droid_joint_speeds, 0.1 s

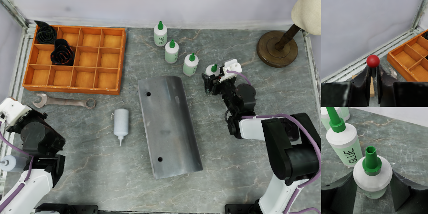R joints 10 120 44 66 -12 -3, 491 -185 59, 91 37 -17, 38 -92 0, 50. L joints -2 73 20 51 -54 -2, 321 432 180, 62 78 -3, 78 -62 0, 9. Camera 116 2 866, 29 0 -96, -1 -100 0

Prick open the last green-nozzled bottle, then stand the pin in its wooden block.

[-0.01, 0.00, -0.01, 0.03, 0.02, 0.03, 0.91, 0.24, 0.25, 0.10, -0.03, -0.09, -0.11, 1.00]
